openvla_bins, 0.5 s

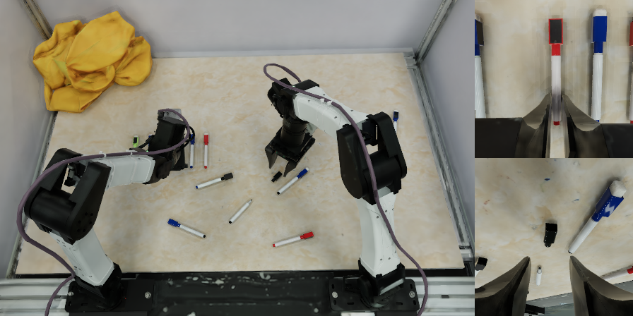R 113 23 1040, -2 55 83, 81 50 -31, 38. L -171 -1 1097, 1 -24 97, 100 -2 -2, 8. Camera 975, -3 -48 -87

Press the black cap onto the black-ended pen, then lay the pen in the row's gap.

128 129 129 127 128 128 112 128 128 128 129 128 128 77
